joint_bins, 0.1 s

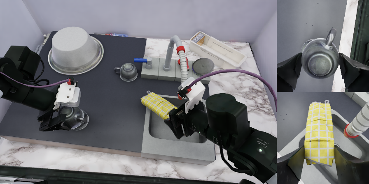R joints 40 52 38 -15 0 0, 233 -107 183, 66 56 -50, 64 -76 -1, 58. L joints -3 78 73 -80 40 83, 225 215 197, 1 -64 -77, -100 -4 1, 71. Camera 3 1 695, 52 1 -85, 1 -100 0

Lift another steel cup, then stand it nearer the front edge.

122 128 128 128 125 126 48 128 128 128 128 128 128 88
